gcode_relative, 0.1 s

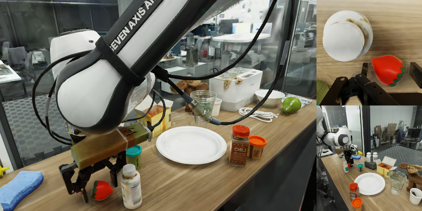R 646 256 22, 0 0 -100, 15 99 0, 64. Camera 289 432 376, 63 -68 -37, -74 -67 -4

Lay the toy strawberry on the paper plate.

G91 G1 X0.0 Y0.0 Z0.0 A-0.2 B0.2 C0.0 S23.7
